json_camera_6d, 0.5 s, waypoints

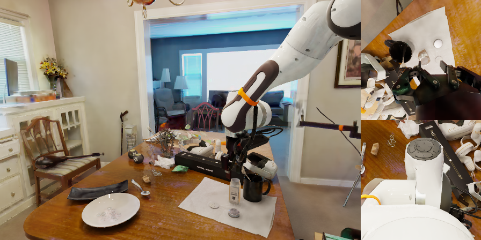R 222 225 873, 1 98 21, -78 14 -61, 63. Camera 535, -1 -98 -20
{"arm": {"position": [0.222, 0.225, 0.873], "rotation": [0.625, 0.156, -0.765, -0.780, 0.143, -0.609], "gripper": 0.063}}

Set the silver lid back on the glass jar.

{"arm": {"position": [0.211, 0.280, 0.813], "rotation": [0.314, 0.183, -0.932, -0.949, 0.078, -0.305], "gripper": 0.066}}
